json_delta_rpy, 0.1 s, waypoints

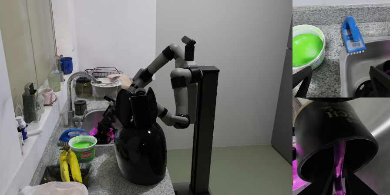R 614 52 -62, 51 5 -86, 49 81 33, 15. L 565 298 171, 83 -6 -55, -7 -100 0, 85. Base. Camera 479 1762 821, -9 -93 -34, -100 10 0

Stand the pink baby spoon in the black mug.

{"right": {"position": {"x": -0.8, "y": 0.4, "z": -2.6}, "rotation": {"roll": 0.0, "pitch": 0.1, "yaw": 0.1}, "grip": 0.33}, "left": {"position": {"x": 0.0, "y": -0.1, "z": 0.2}, "rotation": {"roll": 0.2, "pitch": -0.1, "yaw": -0.3}, "grip": 0.95}}
